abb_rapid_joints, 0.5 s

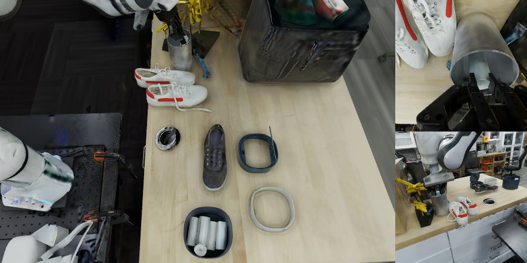R joints 58 26 -7 -110 -27 145 72, 464 499 148, 37 -4 -93, 3 100 -3, 25. Camera 481 -261 845, 2 46 -89, 100 -6 -1
MoveAbsJ [58.0,26.2,-7.4,-109.5,-26.7,144.6,72.3], vmax, fine, tool0;
g_MoveTo 24.5;

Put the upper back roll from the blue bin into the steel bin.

MoveAbsJ [58.1,28.1,-8.0,-110.0,-28.0,148.5,73.7], vmax, fine, tool0;
g_MoveTo 0.0;
